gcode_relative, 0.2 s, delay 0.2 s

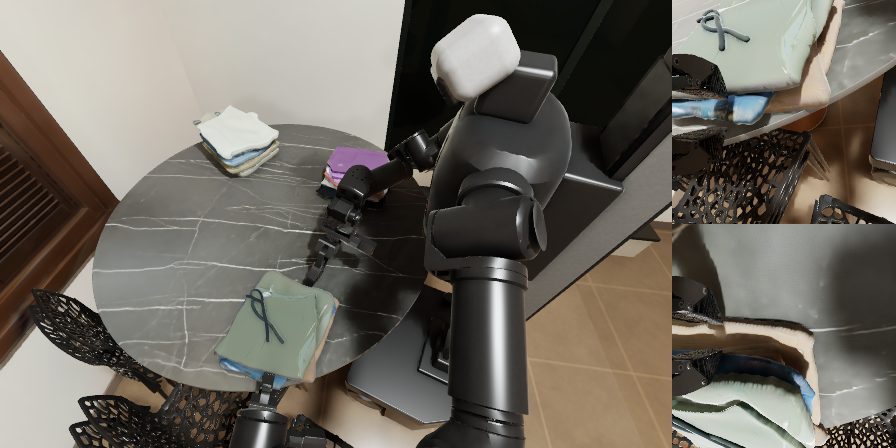R 345 183 37, 14 61 -78, -8 79 60, 25. L 310 484 54, 38 -48 -79, -11 82 -56, 29. Camera 83 561 866, 27 -58 -77, -90 -43 0

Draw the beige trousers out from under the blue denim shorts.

T1 G91 G1 X0.0 Y0.0 Z0.5 A0.0 B0.0 C0.0 S25.5
T2 G91 G1 X0.0 Y0.6 Z-3.1 A0.0 B0.0 C0.0 S27.7
